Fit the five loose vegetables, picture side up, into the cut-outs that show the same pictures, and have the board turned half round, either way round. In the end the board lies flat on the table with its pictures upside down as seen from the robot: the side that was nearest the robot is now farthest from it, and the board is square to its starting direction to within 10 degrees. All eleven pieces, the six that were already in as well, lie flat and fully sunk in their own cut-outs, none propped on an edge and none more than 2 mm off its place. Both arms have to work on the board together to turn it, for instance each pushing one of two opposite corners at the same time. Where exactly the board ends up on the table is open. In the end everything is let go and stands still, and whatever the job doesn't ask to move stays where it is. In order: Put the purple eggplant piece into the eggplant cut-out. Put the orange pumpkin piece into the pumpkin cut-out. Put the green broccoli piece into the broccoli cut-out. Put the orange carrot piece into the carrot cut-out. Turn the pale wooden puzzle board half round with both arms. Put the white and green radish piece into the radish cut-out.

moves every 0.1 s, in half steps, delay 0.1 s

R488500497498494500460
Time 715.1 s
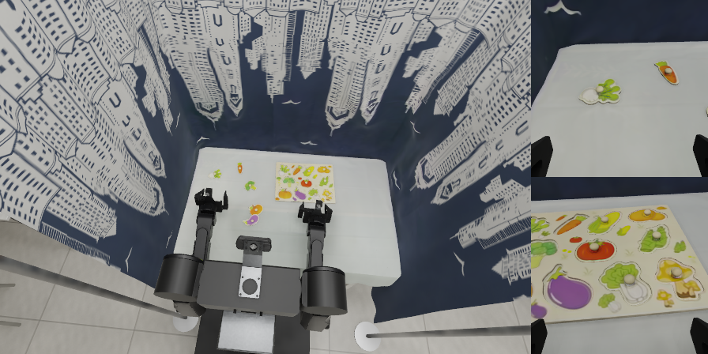C560 R564809394509540591599502489099e562802273 L448801406507533594600501492099e428802286

R479496495498488500460 L500494500
R459494493494476501460 L502494500
R449492491492468498466 L500496500
R443486489495466497482
R437486488493464496494
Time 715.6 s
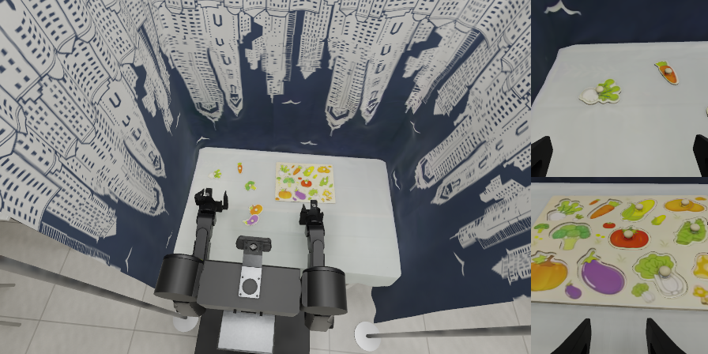C560 R555810392493546588600503506034e566801273 L448801406507533594600501492099e428802286

R435486489493462496500
R439486490493462494500
R440482495495464493500
R435480496495464495500
R434482493495462495500
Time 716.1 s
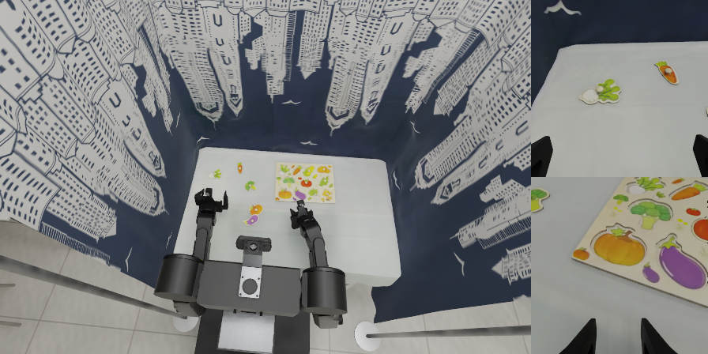C560 R538811387468557576593503537030e574800277 L448801406507533594600501492099e428802286

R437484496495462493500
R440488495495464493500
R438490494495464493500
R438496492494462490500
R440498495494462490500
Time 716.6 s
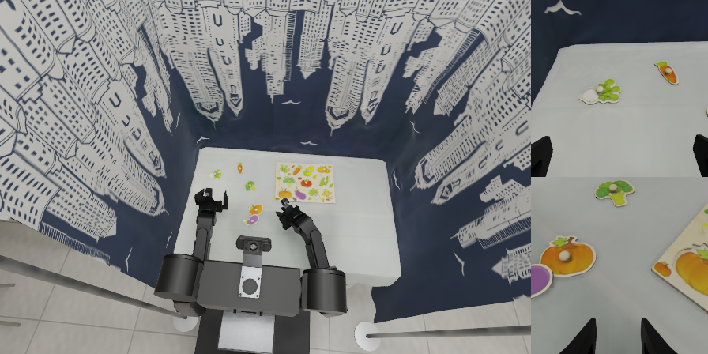C560 R520808384448563558575502566030e578798288 L448801406507533594600501492099e428802286

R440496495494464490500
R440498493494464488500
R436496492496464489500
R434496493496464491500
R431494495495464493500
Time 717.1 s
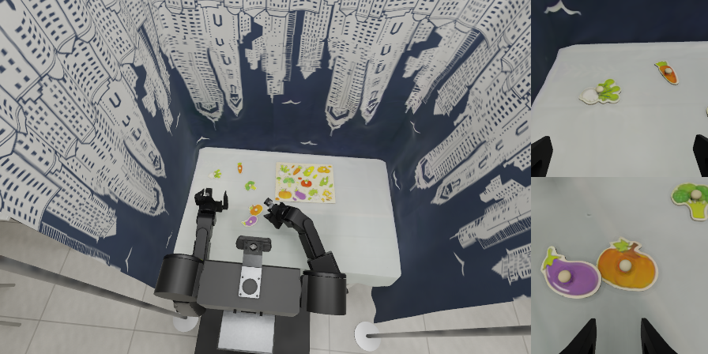C560 R506809380440572535550501586030e579795303 L448801406507533594600501492099e428802286

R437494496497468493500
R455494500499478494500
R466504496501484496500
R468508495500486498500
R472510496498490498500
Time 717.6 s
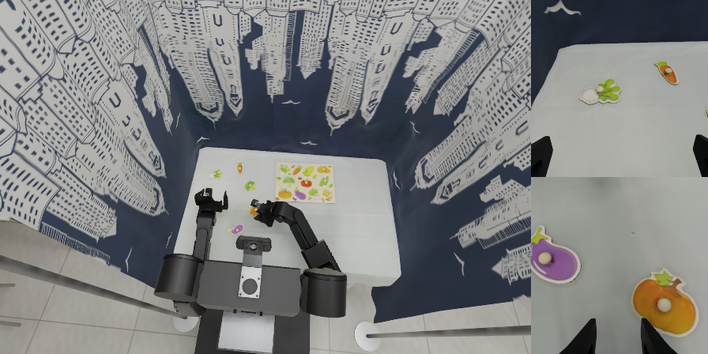C560 R495810378438576520531500595030e575793314 L448801406507533594600501492099e428802286

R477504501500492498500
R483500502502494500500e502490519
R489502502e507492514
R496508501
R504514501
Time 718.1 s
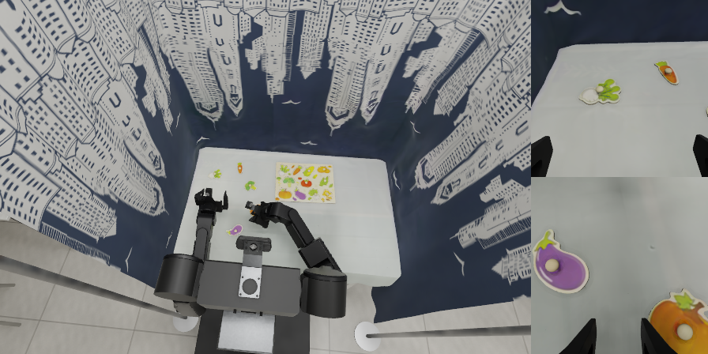C560 R490811376437576516525501597030e574793317 L448801406507533594600501492099e428802286

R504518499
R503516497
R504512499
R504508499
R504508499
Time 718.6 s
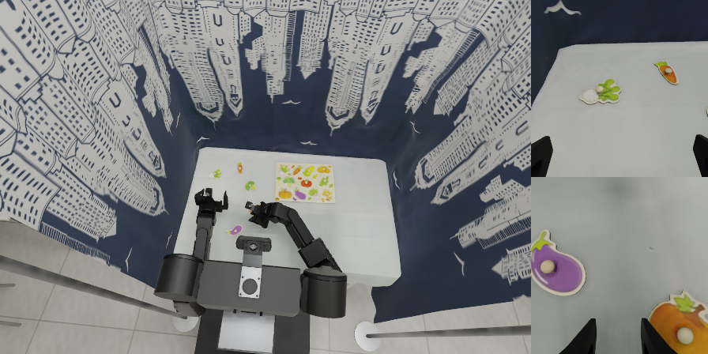C560 R489812377437576516526501597030e574793317 L448801406507533594600501492099e428802286

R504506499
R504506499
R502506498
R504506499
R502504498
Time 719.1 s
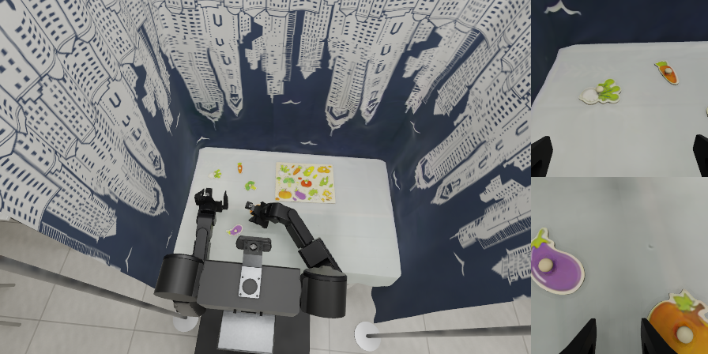C560 R490813377437576517526500597030e574793317 L448801406507533594600501492099e428802286

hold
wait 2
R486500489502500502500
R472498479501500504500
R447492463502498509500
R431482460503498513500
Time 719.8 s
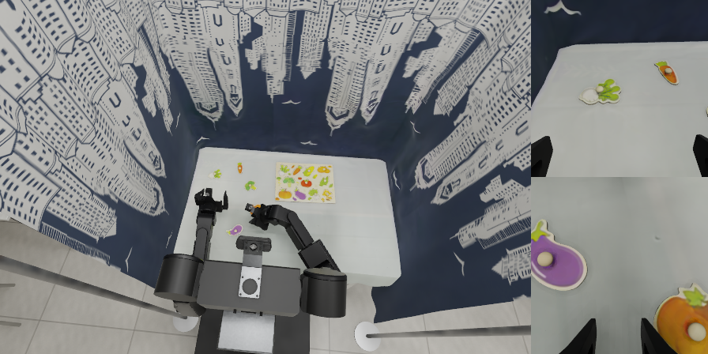C560 R489816375439577517527500596030e573794315 L448801406507533594600501492099e428802286

R425474459505496515500
R454478475504498509500
R465482482503498507500
R465482484504500509500
R460482479502498509500
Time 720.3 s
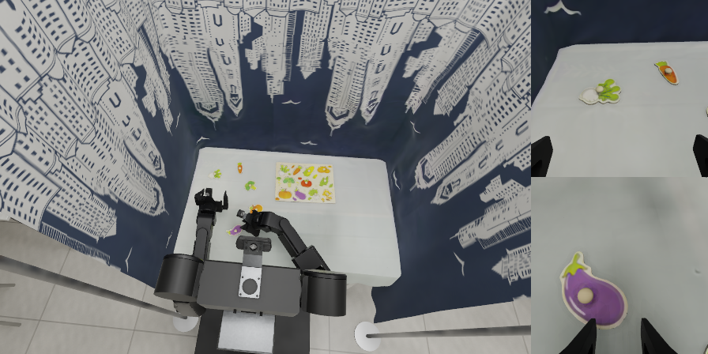C560 R479815369434573518527500596030e568797310 L448801406507533594600501492099e428802286

R462482477502498509500
R470480489503498507500
R477482493503498507500
R481488494503498507500
R485496495
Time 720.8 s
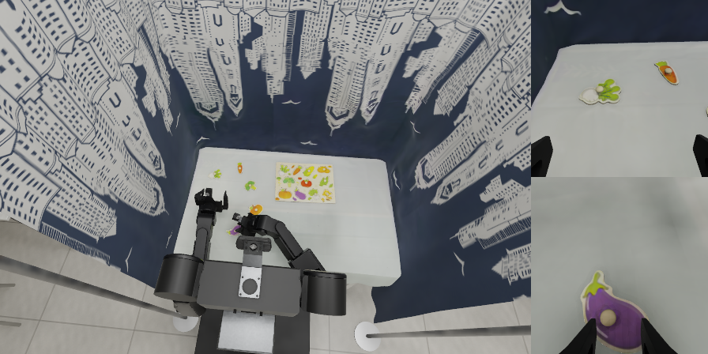C560 R474814365432571518526500597030e565798308 L448801406507533594600501492099e428802286

R485502493
R485504495
R487500495
R489498495
R488496497
